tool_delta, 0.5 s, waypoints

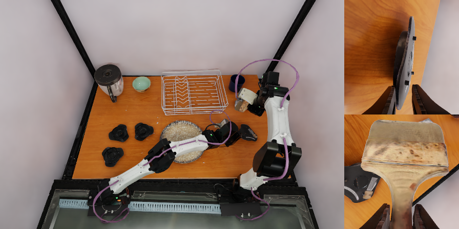R 377 747 517, 10 91 40, 53 -39 75, 18. L 343 915 448, 77 53 35, 48 -85 22, 14. Camera 967, -2 84 54, 100 2 0

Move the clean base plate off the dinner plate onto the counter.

R500500500501500500482 L500468504509499501504
